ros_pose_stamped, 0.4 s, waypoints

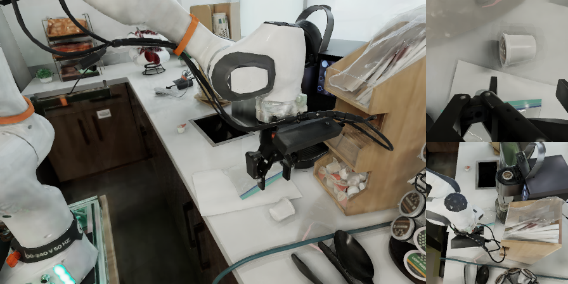R 508 -158 94, -1 0 -100, -100 1 1, 66. Camera 206 -541 486, 33 80 -49, 90 -42 -9
pose: {position: {x: 0.5083, y: -0.1582, z: 0.0941}, orientation: {x: 0.705, y: -0.709, z: -0.006, w: 0.003}}
gripper: {position: 0.0656}

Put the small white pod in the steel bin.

pose: {position: {x: 0.5091, y: -0.1895, z: 0.0821}, orientation: {x: 0.719, y: -0.695, z: -0.002, w: -0.001}}
gripper: {position: 0.0662}
